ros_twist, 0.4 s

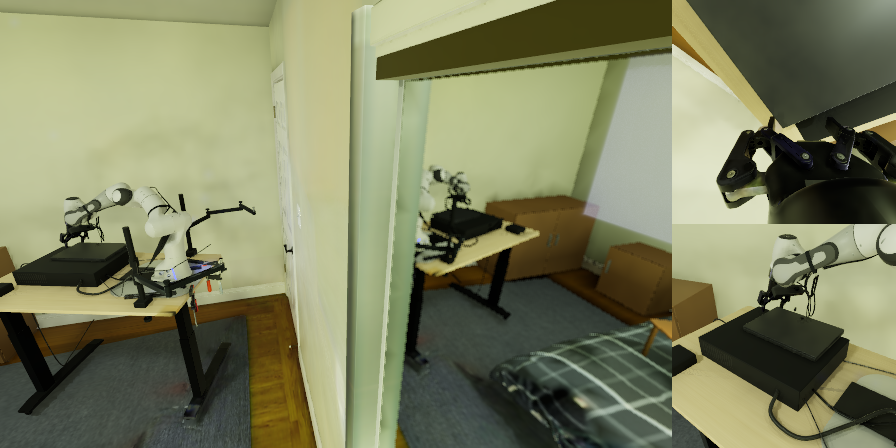R 804 -210 91, 28 -3 -96, 44 89 10, 84. Camera -1005 1660 999, 3 -93 -37, -100 -3 0

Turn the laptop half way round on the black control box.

twist: {linear: {x: 0.013, y: 0.067, z: 0.004}, angular: {x: 0.00, y: -0.01, z: 0.19}}
gripper: {position: 0.084}
